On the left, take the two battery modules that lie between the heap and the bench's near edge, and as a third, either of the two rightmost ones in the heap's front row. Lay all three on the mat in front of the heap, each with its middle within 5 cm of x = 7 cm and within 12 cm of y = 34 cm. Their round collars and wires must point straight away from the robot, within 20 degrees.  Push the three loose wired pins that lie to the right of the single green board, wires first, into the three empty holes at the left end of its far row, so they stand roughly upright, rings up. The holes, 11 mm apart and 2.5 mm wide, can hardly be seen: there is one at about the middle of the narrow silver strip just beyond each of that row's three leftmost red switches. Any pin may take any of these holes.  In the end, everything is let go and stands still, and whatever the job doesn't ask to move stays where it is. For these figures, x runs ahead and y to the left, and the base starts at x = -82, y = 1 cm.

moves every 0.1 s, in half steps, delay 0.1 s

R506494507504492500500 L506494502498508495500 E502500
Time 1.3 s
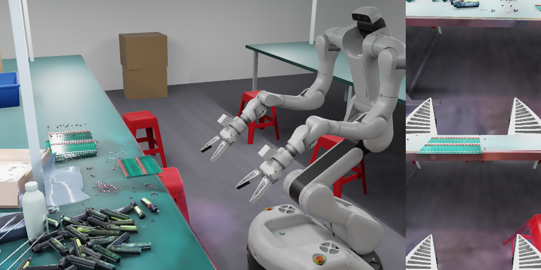C520 R505713766429565473465501594119e645654810 L540714660426563475465497594119e684653700 E500530

R513486516508484496500 L511490504495518492500
R515484523510482495500 L513484499493520491500
R511490517507488498500 L513490494494512493500
R508486512507486498500 L510488495494514493500
R517488511508482496500 L512488502493520491500
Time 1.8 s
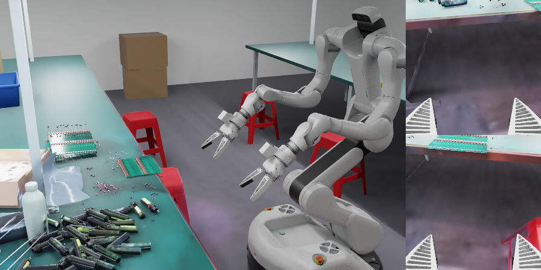C520 R508710769435569468453496588119e642655818 L543712662428567483479502598119e685651692 E500530

R514482520510480497500 L515484495492520488500
R510486514507486498500 L510488495495512492500
R507486515507488498500 L510486495494514493500
R515486512508482496500 L513488505495520492500
R512480519510480497500 L516484497493520491500
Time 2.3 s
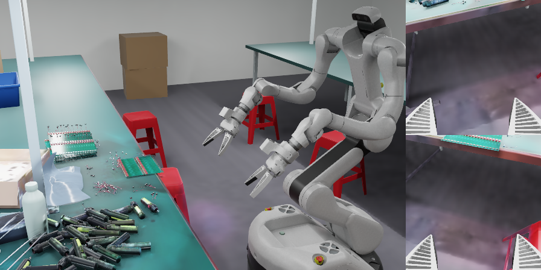C520 R512707773442573464440492580119e637653829 L546709663431572491496509600119e684645681 E500530

R507486515507488498500 L510486495494512493500
R507486515507488498500 L510488497494512493500
R517484513508482495500 L511488504495518490500
R514480520510480495500 L514484497493520489500
R505484515507488498500 L510484491494514493500
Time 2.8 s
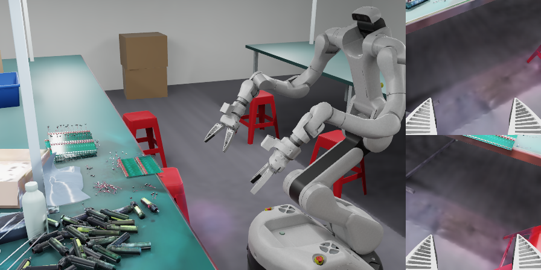C520 R515703777450578461429489569119e631650840 L549706665436577498512513598119e683638671 E500530

R506486517509488499500 L509486493494514493500
R516486514510482497500 L512486502493518491500
R511480521510480497500 L514482497493520491500
R505484515507486498500 L508484495496512494500
R505484515506488500500 L507484494494512493500
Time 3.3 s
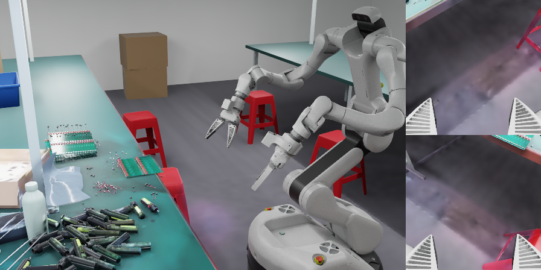C520 R518700781457581461421486559119e625644849 L552704665441581502526516595119e682629663 E500530

R514482514507484498500 L511486504493518491500
R515480516510480497500 L512480496493520491500
R506484513507486498500 L505480493495514496500
R503482514507486498500 L503480493495514496500
R514484514508482496500 L510486502495518492500
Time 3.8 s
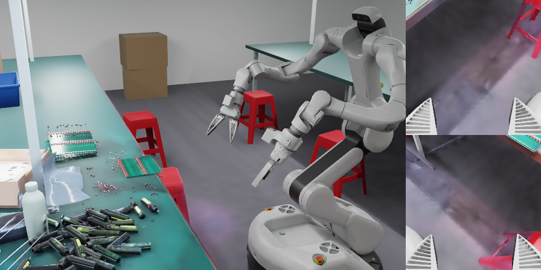C520 R522697784465585461412485546119e620637858 L555701667448585507542518589119e679620656 E500530

R509478521510482497500 L510480495493520491500
R505484515507488498500 L503480493493514495500
R505482515504488500500e483464528 L500478487493512497500
R513484516508482496500e482458532 L508482496492518493500
R507478526511480498500 L508478495490520492500
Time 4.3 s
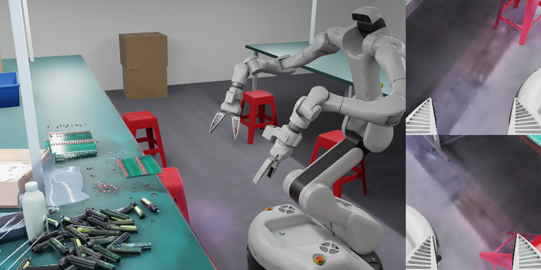C520 R526694787474589462406486531119e616629864 L559699669457590511557518580119e676611652 E500530

R497478518506488500500 L500478489493514495500
R497482518506488500500 L501480492495514496500
R510486519509484499500 L507482494492518493500
R506476524511482500500 L508480495492520493500
R503482516506486500500 L498478493495512496500
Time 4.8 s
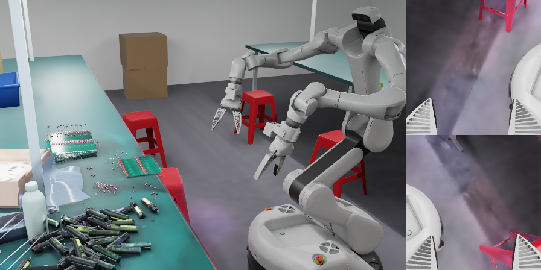C520 R530690792482592465402487516119e612621868 L562696669465593512570517569119e672602650 E500530

R499480515506488500500 L503482493493514495500e484458492
R509484521510484497500 L508484496492518493500e482452491
R507476522509482499500e484460515 L501468492492520493500
R498480516506488500500e489466513 L498474495495514496500
R501476515506488500500 L498478495494514498500
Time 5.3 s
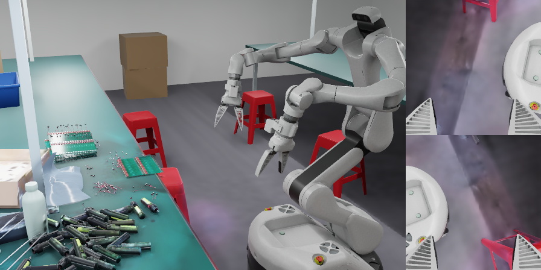C520 R532687795487594469401488504119e610615870 L565694670473596512580515558119e668594648 E500530

R509478516507482498500 L510486497492518493500e482458497
R508478520509480499500 L510482497493520491500e477450498
R503484516506488500500 L492468493494512498500
R503482514506488500500e489470507 L497474497495514496500
R510486519510484497500e487468506 L509486499494518493500
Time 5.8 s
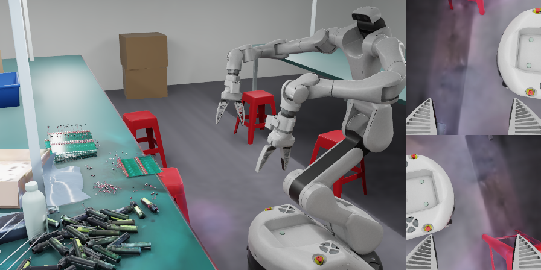C520 R535684799493596474401490490119e607610871 L568691670481598510588512546119e664586648 E500530

R499468515506484500500 L504484500494518493500e480458503
R497474514506486500500 L504486500494516493500e480454503
R505486515507488498500 L491468497494514498500
R502484511504488500500 L497476501497512497500
R498478510504490501500 L502488501497512497500
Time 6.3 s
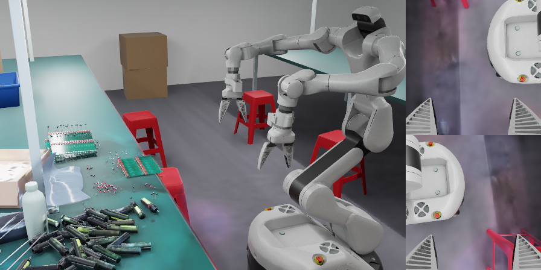C520 R538681803499598480403495477119e605605872 L570688671489599508594508533119e660579649 E500530

R499478508504492501500 L503492499495512496500e485466505
R500480504502492501500 L504492500495510496500e483460506
R499480504502492501500 L490476498496508500500
R500484504503494499500 L491482501498506499500
R497482503502494501500 L501492503499508497500
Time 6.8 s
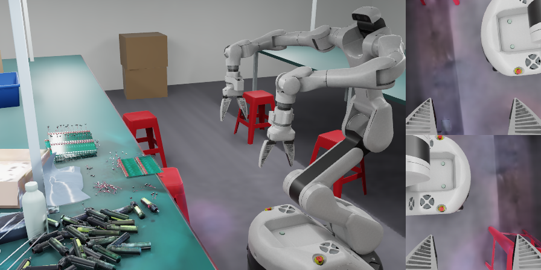C520 R541679805502599484405497469119e604598873 L572686671494600506597505524119e657573650 E500530

R495480502501494503500 L502494501499508497500e488468508
R500486504500494500500 L503494499497508497500e486462510
R503486503501492498500 L488478498496508500500
R500486504503494499500 L495486502498508499500
R493478502501494503500 L504494501499508497500
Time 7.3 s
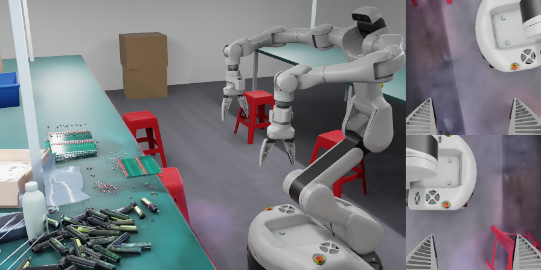C520 R541678807504599487407499463119e603593874 L573685672497600504598502517119e655568652 E500530

R497482501502494501500 L503494499497506497500e485466512
R503486503503494499500 L503494499497506497500e482460515
R496480499502492501500 L485476499497508501500
R496482499499494502500 L491484501498508499500
R493484495 L501496503
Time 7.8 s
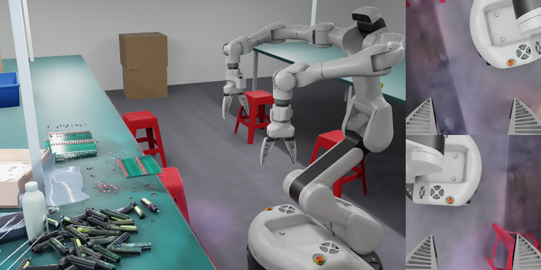C520 R542675808505599489409500458119e602589874 L574684672500600503599499512119e652563654 E500530

R499494497 Le496484505
Le496486505
L491492501
L496496500
L497498501
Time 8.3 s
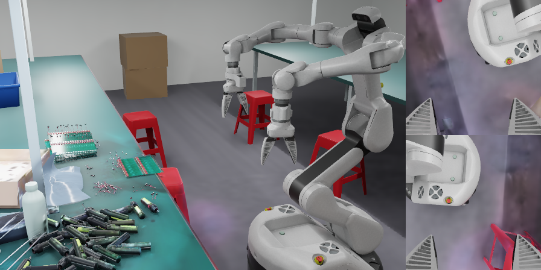C520 R542675808505599489409500458119e602588874 L574684671501600502599499511119e651561655 E500530

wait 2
B505501500
B510501500
B514502500
B518503500
B520503500
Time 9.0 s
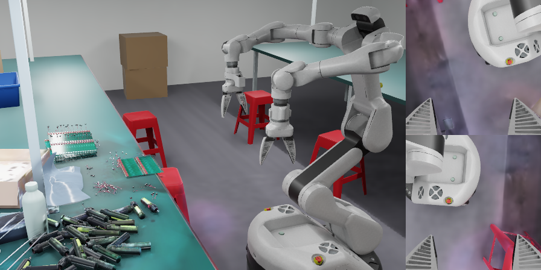C520 R540675807505599489409500458119e600588873 L573684671501600502599499511119e650561654 E500530

B521504500
B521504500
B521505500
B521505500
B521505500
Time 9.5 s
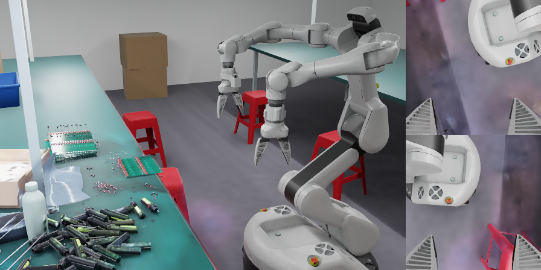C520 R535675805505599489409500458119e595588871 L568684668501600502599499511119e645561652 E500530

B521505500
B521505500
B521505500
B521505500
B521505500
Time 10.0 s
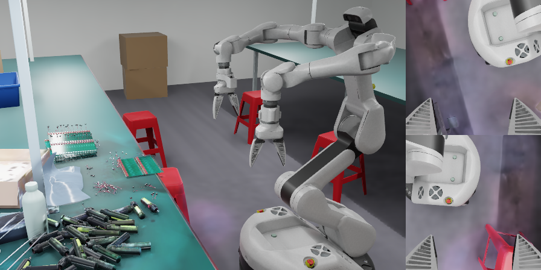C520 R529675802505599489409500458119e589588868 L562684665501600502599499511119e639561648 E500530

B521505500
B521505500
B521505500
B521504500
B521504500
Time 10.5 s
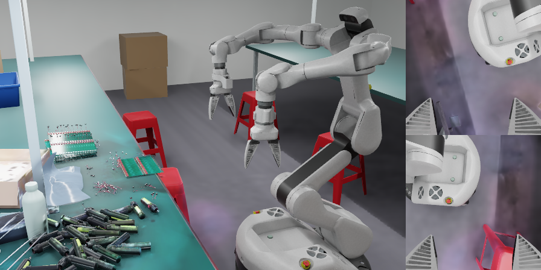C520 R524675799505599489409500458119e584588865 L557684662501600502599499511119e634561646 E500530

B521504500
B521505500
B522505500
B522505500
B522505500
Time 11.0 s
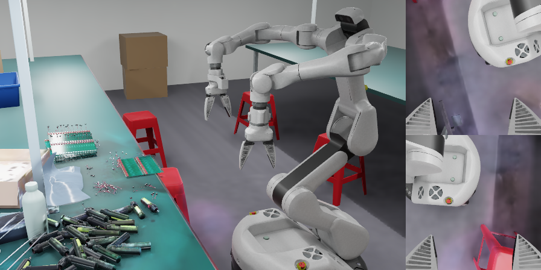C520 R519675797505599489409500458119e579588862 L552684660501600502599499511119e629561643 E500530

B521505500
B521505500
B521505500
B521505500
B521505500
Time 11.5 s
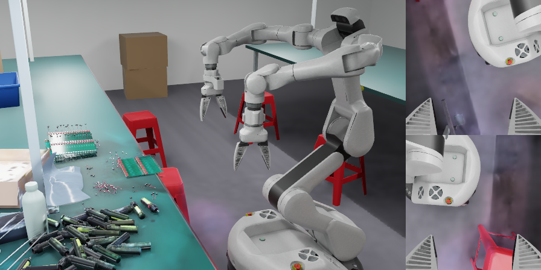C520 R513675793505599489409500458119e573588859 L546684657501600502599499511119e623561640 E500530

B521505500
B521505500
B521505500
B521505500
B521505500
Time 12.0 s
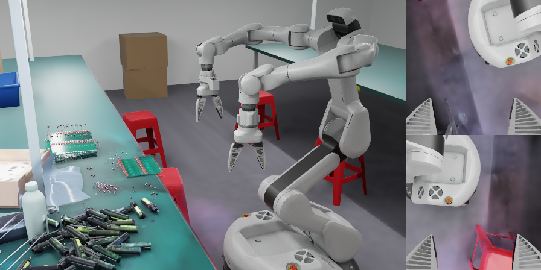C520 R508675790505599489409500458119e568588856 L541684654501600502599499511119e618561637 E500530

B521505500
B521504500
B521504500
B521504500
B521505500
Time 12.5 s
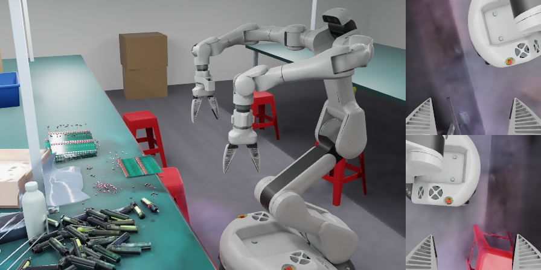C520 R503675788505599489409500458119e563588853 L535684651501600502599499511119e612561634 E500530

B521505500
B521505500
B521505500
B521505500
B521505500
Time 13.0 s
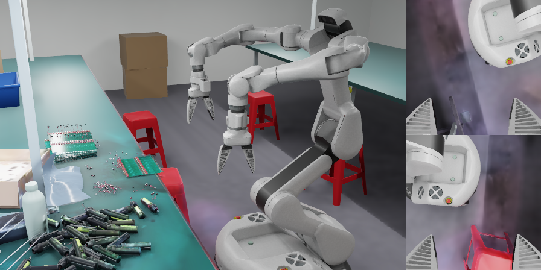C520 R498675785505599489409500458119e558588851 L531684648501600502599499511119e608561632 E500530

B521505500
B521505500
B521505500
B521505500
B521505500
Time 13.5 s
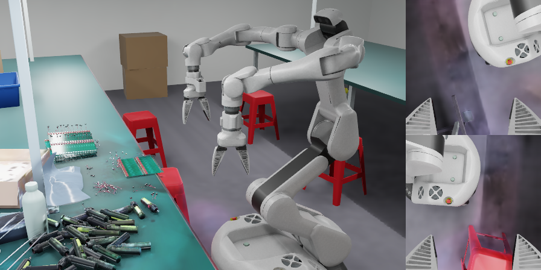C520 R493675782505599489409500458119e553588848 L525684646501600502599499511119e602561629 E500530

B521505500
B521505500
B522505500
B522505500
B522504500
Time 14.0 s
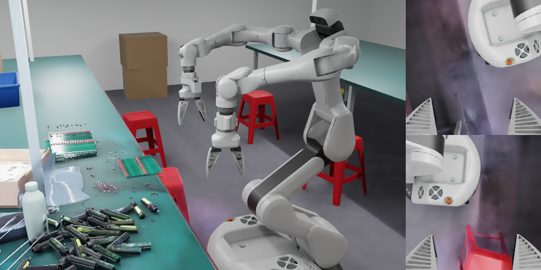C520 R487675779505599489409500458119e547588845 L519684642501600502599499511119e596561626 E500530

B521504500
B521504500
B521505500
B521505500
B521505500
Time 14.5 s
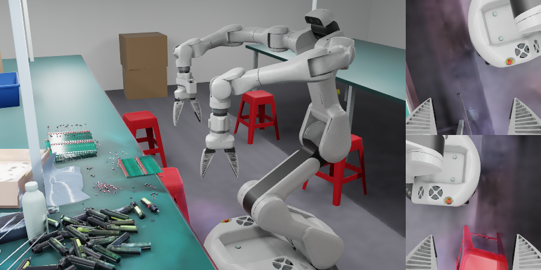C520 R481675776505599489409500458119e541588842 L514684640501600502599499511119e591561623 E500530

B521505500
B521505500
B521505500
B521505500
B521505500
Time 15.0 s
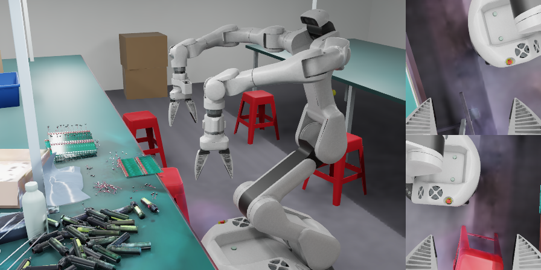C520 R476675773505599489409500458119e536588839 L509684637501600502599499511119e586561620 E500530

B521505500
B521505500
B521505500
B521505500
B521505500
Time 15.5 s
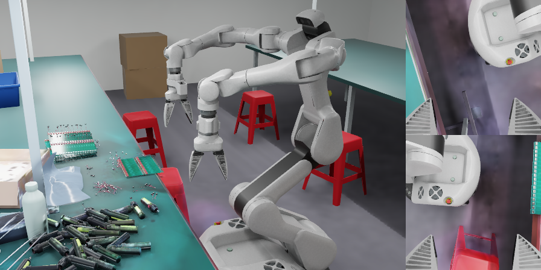C520 R471675770505599489409500458119e531588836 L503684634501600502599499511119e580561617 E500530

B521505500
B521505500
B521505500
B521504500
B521504500
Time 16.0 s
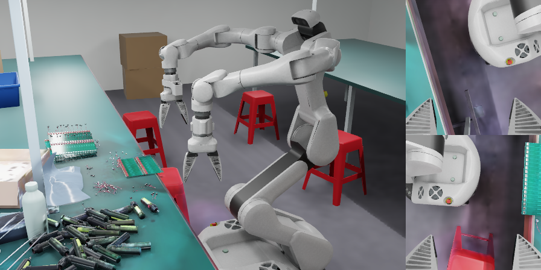C520 R466675768505599489409500458119e525588833 L498684631501600502599499511119e575561614 E500530

B521504500
B521505500
B522505500
B522505500
B522505500
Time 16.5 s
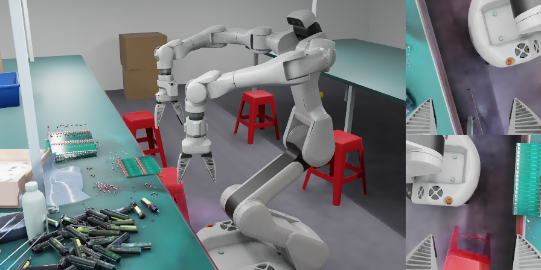C520 R460675765505599489409500458119e520588831 L493684628501600502599499511119e570561612 E500530

B521505500
B521505500
B521505500
B521505500
B521505500
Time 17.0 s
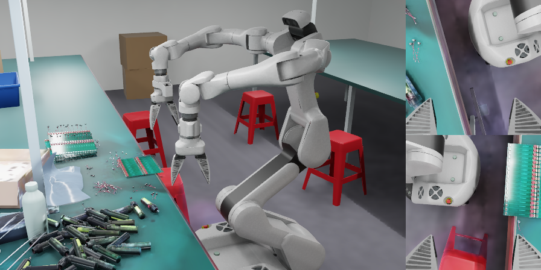C520 R455675762505599489409500458119e515588828 L487684625501600502599499511119e564561609 E500530

B521505500
B521505500
B521505500
B521505500
B521505500
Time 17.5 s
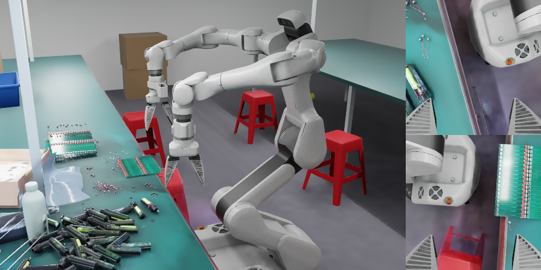C520 R450675759505599489409500458119e510588825 L483684623501600502599499511119e560561606 E500530

B521505500
B521504500
B521504500
B521504500
B521505500
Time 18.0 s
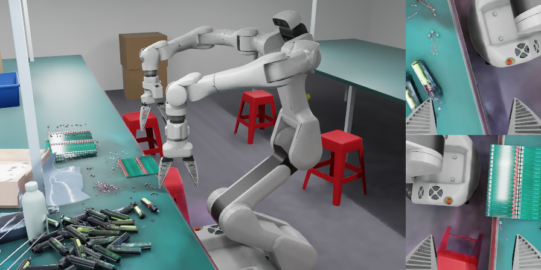C520 R444675756505599489409500458119e504588822 L477684620501600502599499511119e554561603 E500530

B521505500
B521505500
B521505500
B521505500
B521505500
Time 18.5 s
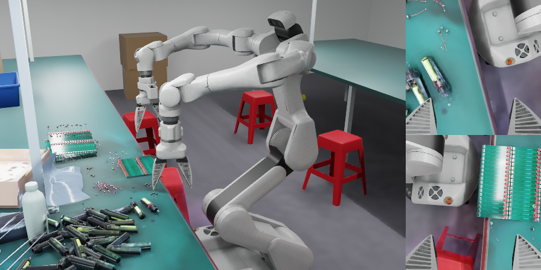C520 R439675753505599489409500458119e499588819 L471684617501600502599499511119e548561600 E500530

B521505500
B521505500
B521505500
B521505500
B522505500
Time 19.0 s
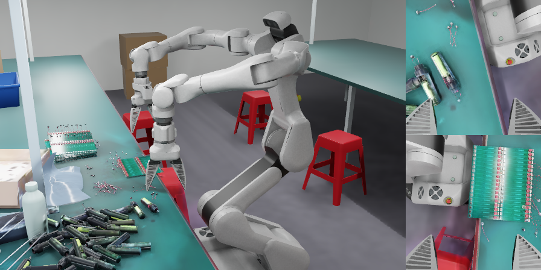C520 R434675751505599489409500458119e494588817 L467684614501600502599499511119e544561597 E500530

B522505500
B522505500
B521505500
B521505500
B521504500
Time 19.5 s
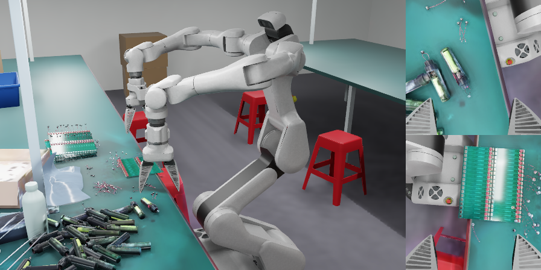C520 R428675748505599489409500458119e488588813 L461684611501600502599499511119e538561594 E500530

B521504500
B521504500
B521505500
B521505500
B521505500
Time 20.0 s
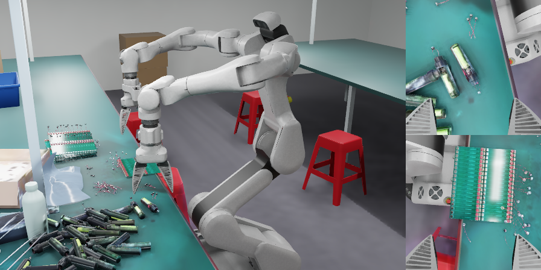C520 R423675745505599489409500458119e483588811 L456684609501600502599499511119e533561592 E500530

B521505500
B521505500
B516504500
B511504500
B507503500
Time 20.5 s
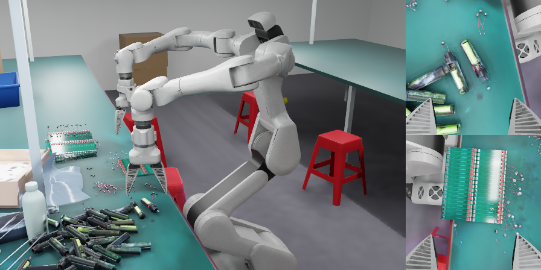C520 R418675742505599489409500458119e478588808 L451684606501600502599499511119e528561589 E500530

hold
hold
hold
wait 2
L500504511499492502460
L500510523499482502460
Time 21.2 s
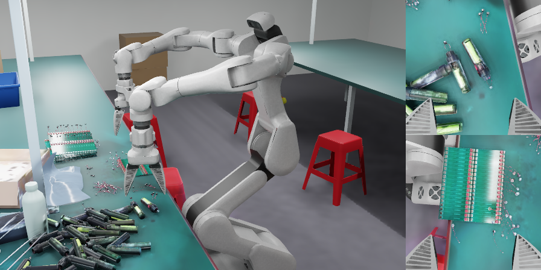C520 R417675742505599489409500458119e477588808 L450684605500600502599500512108e527561589 E500530

L501514530500478500460
L502512522501484498464e482486515
L502512522501484498474e481484516
L493502519499482502500
L498506523499482502500
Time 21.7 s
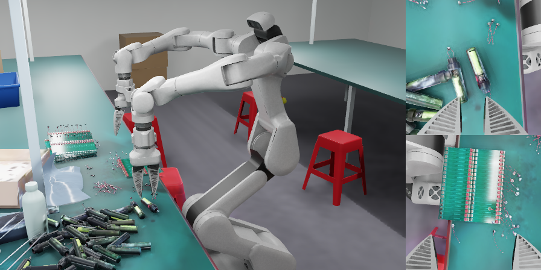C520 R417675742505599489409500458119e477588808 L450687611499600502596500529036e523561592 E500530

L502510522500484500500
L505512521501486498500
L504512518501486498500e484498513
L504510517498486499500e485498512
L498504510497488501500
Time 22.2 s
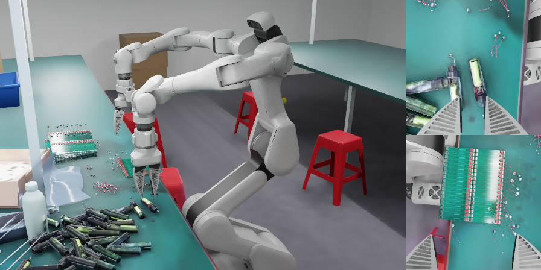C520 R417675742505599489409500458119e477588808 L450689616499600503591500541036e520562593 E500530

L501506515500490500500
L505508515501492498500
L505506510501494498500
L504506508500492500500
L501506509500492500500
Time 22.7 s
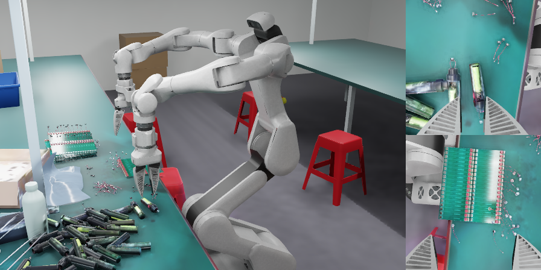C520 R417675742505599489409500458119e477588808 L449690619498600502588501548036e518563595 E500530

L505506510501492498500
L505506510501492498500
L504506508500492500500
L503506510500492500500e490496509
L505508510501492498500e489494511
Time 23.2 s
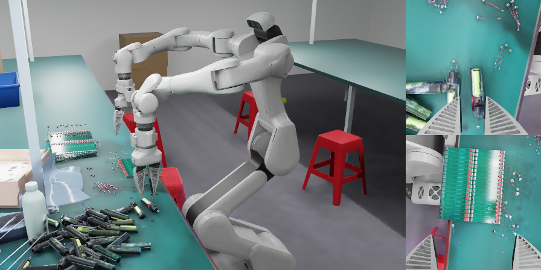C520 R417675742505599489409500458119e477588808 L450692622499600503584500554036e517565595 E500530

L498502506498494499500
L500502506498492499500
L503504510500492500500
L504504506
L506504502
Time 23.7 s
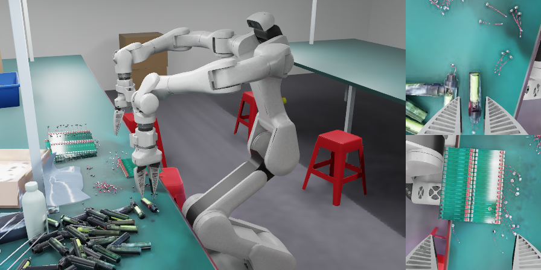C520 R417675742505599489409500458119e477588808 L449692623498600502581500558036e516565597 E500530

L504502501e496492505
Le496490505
L496496500
hold
hold
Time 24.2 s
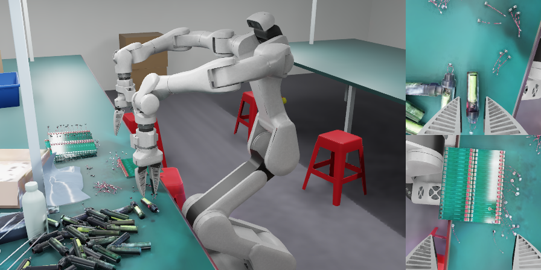C520 R417675742505599489409500458119e477588808 L450692623499600502581500558036e515564597 E500530

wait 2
L501512498
L501520498
L504524500
L504522501
L504520501e489498513
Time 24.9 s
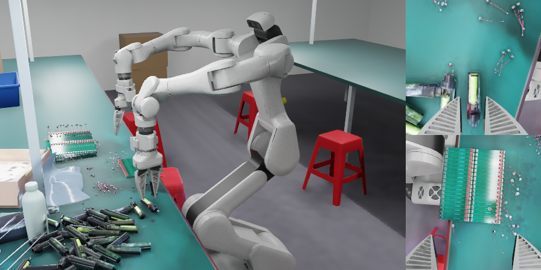C520 R417675742505599489409500458119e477588808 L450696623498600502581500558036e515566597 E500530

L502520501501500498500e489494513
L494508500
L497510501
L502510501
L504510501
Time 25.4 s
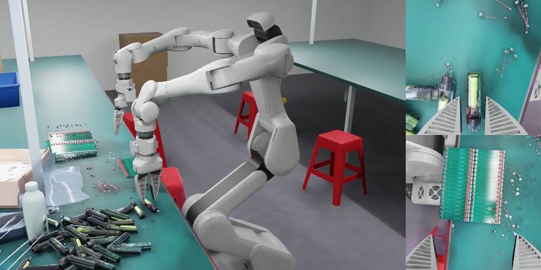C520 R417675742505599489409500458119e477588808 L450700623499600502581499559036e513566599 E500530

L502512501
L502512501e489494511
L502512501e489492511
L493504502
L497506503
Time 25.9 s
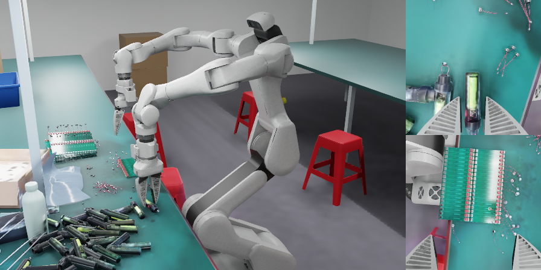C520 R417675742505599489409500458119e477588808 L450702622499600502581500558036e513566600 E500530

L501510503
L504512501
L504514501
L504514501
L504510501e492496510
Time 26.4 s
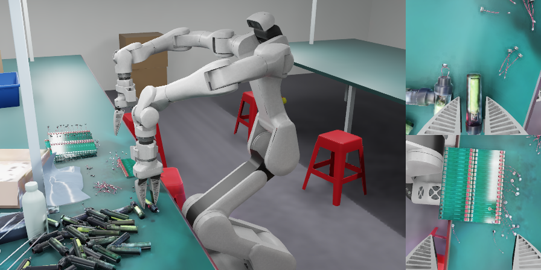C520 R417675742505599489409500458119e477588808 L450704623499600502581500558036e512567601 E500530

L502506501499500497479e492494510
L493496502500500500479
L497498501500500500492
L503502499500500500493
L503500499500500500493
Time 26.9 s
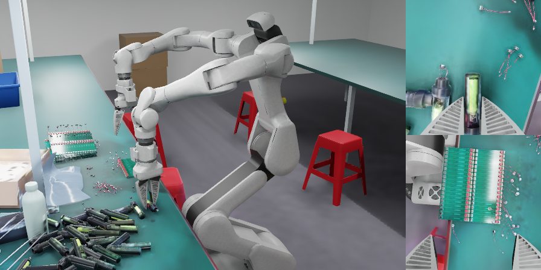C520 R417675742505599489409500458119e477588808 L450705623500600502581499558024e511566601 E500530

hold
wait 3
L501460498500502500490
L500418500499504502490
L500430487497518503490
L507462481497532501490
